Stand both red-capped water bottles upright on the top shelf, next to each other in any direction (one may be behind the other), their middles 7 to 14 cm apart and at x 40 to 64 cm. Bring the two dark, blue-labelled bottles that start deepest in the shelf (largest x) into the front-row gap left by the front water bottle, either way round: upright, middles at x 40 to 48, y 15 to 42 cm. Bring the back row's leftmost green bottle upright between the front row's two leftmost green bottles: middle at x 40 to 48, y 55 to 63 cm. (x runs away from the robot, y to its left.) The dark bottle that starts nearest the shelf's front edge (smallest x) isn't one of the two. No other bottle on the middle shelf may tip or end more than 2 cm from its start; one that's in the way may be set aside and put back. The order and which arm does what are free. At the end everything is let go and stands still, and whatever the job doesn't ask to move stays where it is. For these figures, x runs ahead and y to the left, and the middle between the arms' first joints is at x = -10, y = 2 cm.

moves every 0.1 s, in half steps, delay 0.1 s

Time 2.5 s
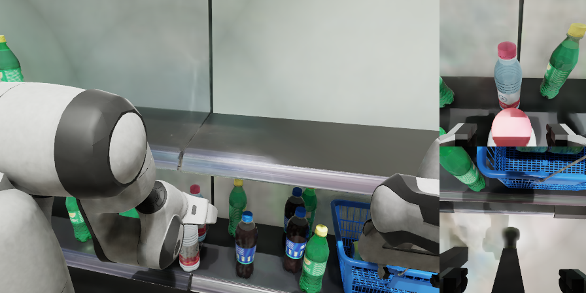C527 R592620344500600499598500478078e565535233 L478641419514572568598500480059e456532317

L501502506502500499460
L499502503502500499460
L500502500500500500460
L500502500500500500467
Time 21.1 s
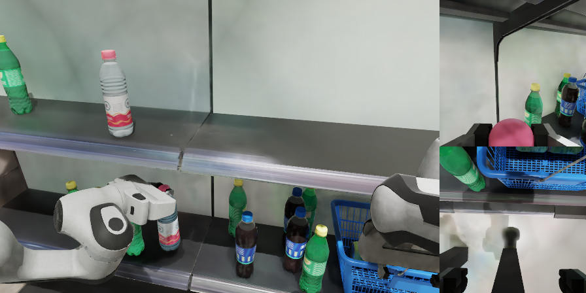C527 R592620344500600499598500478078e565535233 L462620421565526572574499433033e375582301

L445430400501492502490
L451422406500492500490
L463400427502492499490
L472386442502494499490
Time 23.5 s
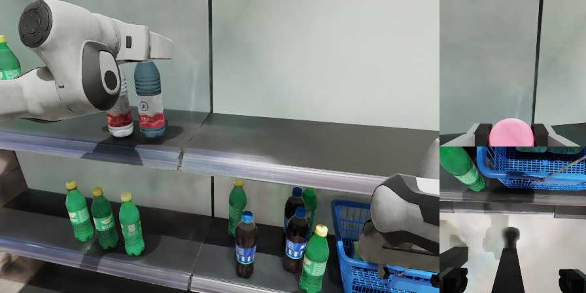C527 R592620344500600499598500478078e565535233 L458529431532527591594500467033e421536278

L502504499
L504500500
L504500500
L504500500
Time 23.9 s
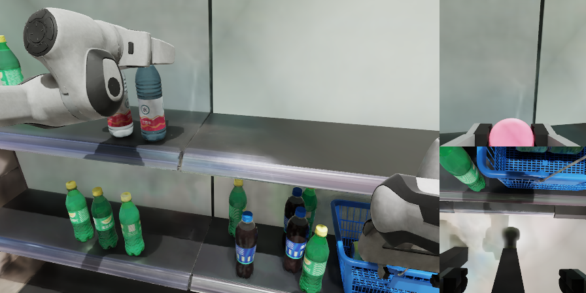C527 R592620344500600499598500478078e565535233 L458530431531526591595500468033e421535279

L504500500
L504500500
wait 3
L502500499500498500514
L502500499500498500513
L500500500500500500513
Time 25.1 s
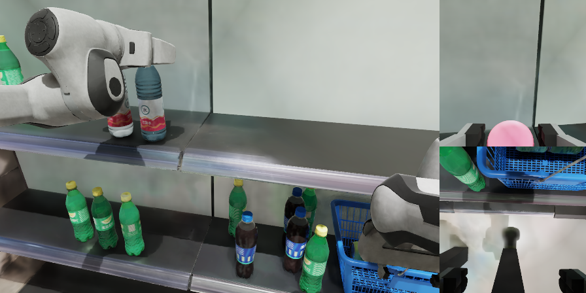C527 R592620344500600499598500478078e565535233 L459530431531526592595500468045e421535278

L495506480498502497516
L487512459497504495516
L485526439493506492510
L490538436490506492500
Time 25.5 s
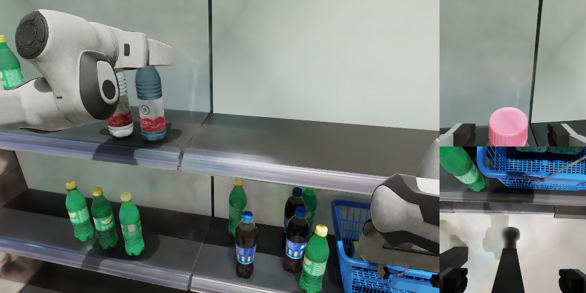C527 R592620344500600499598500478078e565535233 L457532426533527590594497466062e418538274

L513558436488508491500
L525572433487510489500
L538590431484514489500
L542598430482514490500
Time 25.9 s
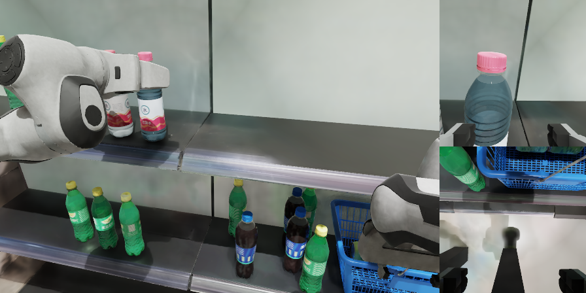C527 R592620344500600499598500478078e565535233 L461545413542533585591486461062e412545263

L550600432480516491500
L552598436480514491500
L555598437480516491500
L553600438480516491500
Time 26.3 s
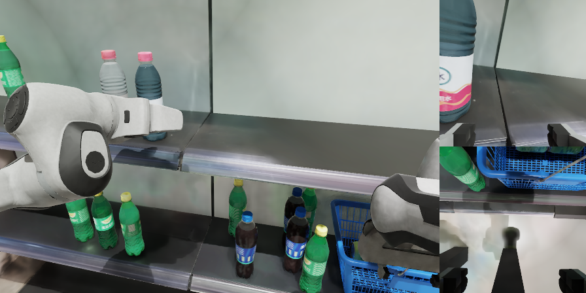C527 R592620344500600499598500478078e565535233 L471566399553542574585474454062e405553257

L556604445480516491500
L558604453480518493500
L567604476482518497500
L572600496485520495500
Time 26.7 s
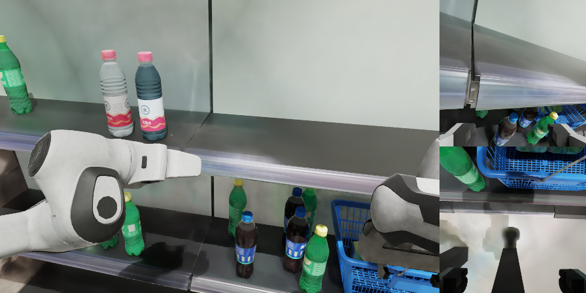C527 R592620344500600499598500478078e565535233 L484588387564549559577463448062e399557260

L580594517495520499500
L589586524504522500500
L585568526513520502500
L580560529517520501500
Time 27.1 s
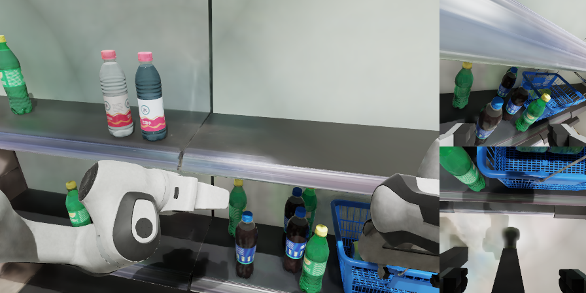C527 R592620344500600499598500478078e565535233 L501607389572551548568462438062e395551288

L576550529519518500500
L575552527519518500500
L580550529522518501500
L581548533523516503500
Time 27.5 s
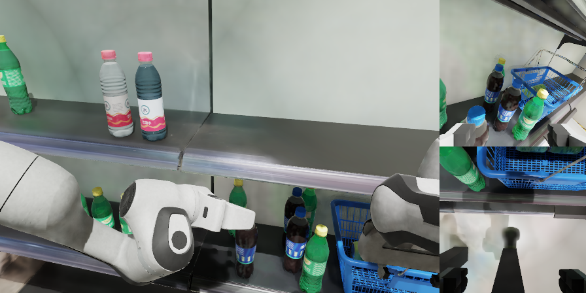C527 R592620344500600499598500478078e565535233 L517618393578545543558472424062e400553322

L592544545524516502500
L602538553526518501500
L599534560523516500500
L586530558519510500500
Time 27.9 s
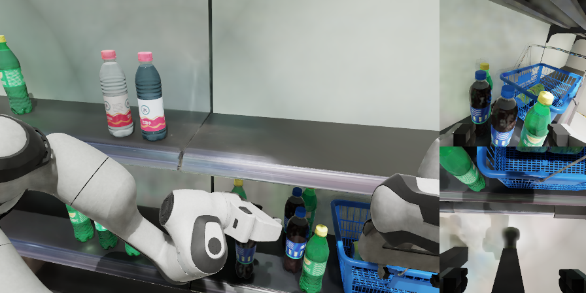C527 R592620344500600499598500478078e565535233 L537627401583539540548488413062e414561347

L562520545513506502500
L548516534508504502500
L522508517
L505502509
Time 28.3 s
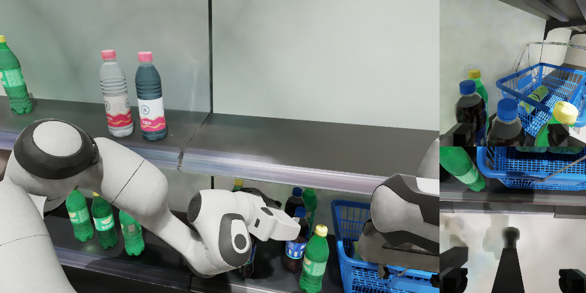C527 R592620344500600499598500478078e565535233 L550631409584537539544495410062e425567359

L496498500
L496498500
hold
hold
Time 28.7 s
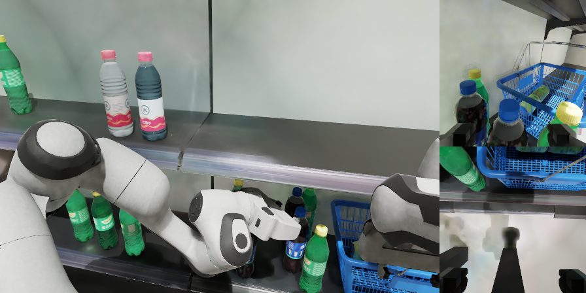C527 R592620344500600499598500478078e565535233 L550631410584537539544496410062e427568360

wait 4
L522508513501500502500
L542516524504502502500
L559524532505502504500
L559528532
L537522522504498502500
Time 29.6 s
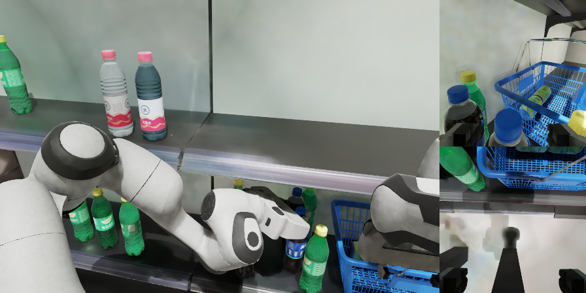C527 R592620344500600499598500478078e565535233 L558634414584538539543498410062e433570363

L521514515
L506506506500500500460
L502502503500500500460
L499502503500500500460
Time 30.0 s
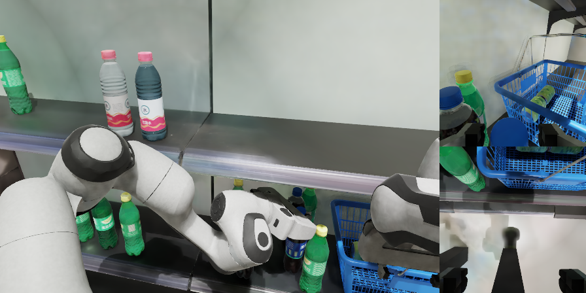C527 R592620344500600499598500478078e565535233 L562637416584538540543500410038e439573366

L502500499500500500471
L502500499500500500471
L502500499500500500471
hold
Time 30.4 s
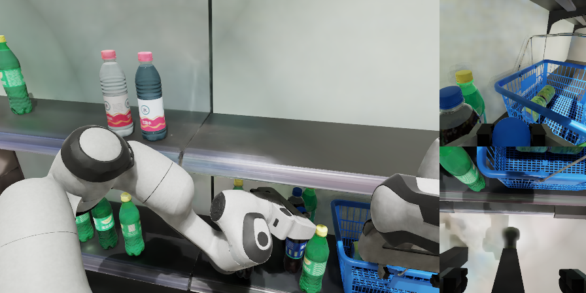C527 R592620344500600499598500478078e565535233 L562637416584538540543500410030e438573365

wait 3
L497488502
L492476502502498499490
L466472509502494499490
L442476516500492500490
L421488528500490500490
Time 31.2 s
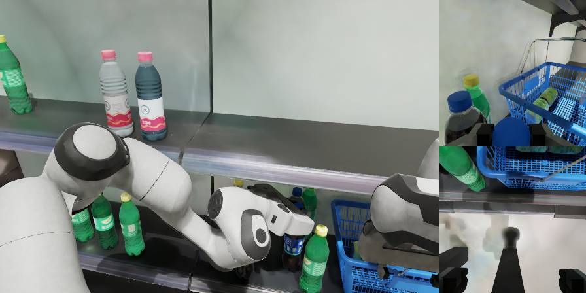C527 R592620344500600499598500478078e565535233 L558634418583537542546500411030e436571364

L417490536500488500490
L423492539500486500490
L429492538500488500490
L431490537502488499490
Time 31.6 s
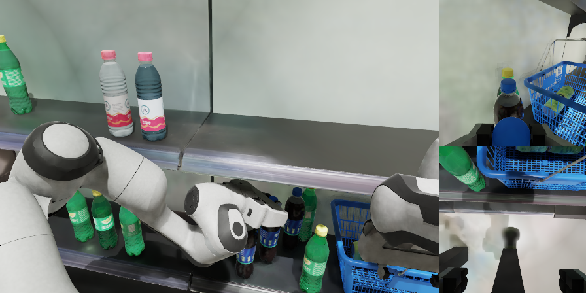C527 R592620344500600499598500478078e565535233 L541633425578538550554500416030e425569360

L427492537502490499490
L426494524500492500490
L425494515500492500490
L425492503501492497490
